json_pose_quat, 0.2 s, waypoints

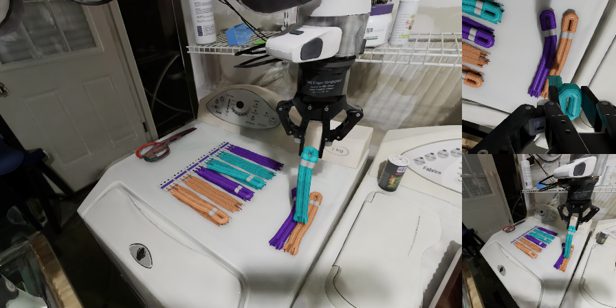R 548 -352 198, -1 1 -100, 38 -93 -2, 30. Camera 194 -488 446, 59 58 -57, 66 -75 -8
{"arm": {"position": [0.548, -0.352, 0.198], "rotation": [0.009, -0.981, -0.193, 0.005], "gripper": 0.030}}

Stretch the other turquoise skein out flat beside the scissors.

{"arm": {"position": [0.551, -0.351, 0.211], "rotation": [0.004, -0.982, -0.186, 0.003], "gripper": 0.000}}
